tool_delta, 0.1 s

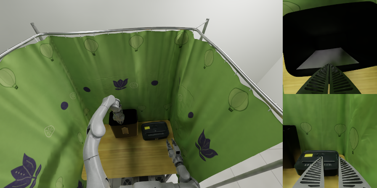R 255 1124 479, -9 36 93, 99 -1 10, 40. L -214 1093 647, 0 100 8, 100 0 -4, 0. Camera 1428, -1 72 69, 100 1 0

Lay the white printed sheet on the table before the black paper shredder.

R500500500500500500501 L497498511501500500500
